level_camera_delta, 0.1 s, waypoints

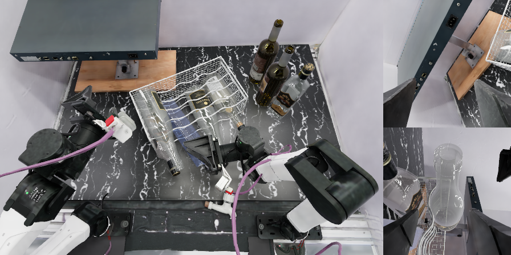R -16 647 225, -98 7 -17, -6 -100 -8, 69. L -230 462 288, 31 9 95, 49 84 -24, 77. Camera 789, -2 91 42, 100 2 0

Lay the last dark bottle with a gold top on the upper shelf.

R532489504487501498498 L500500500501499500500
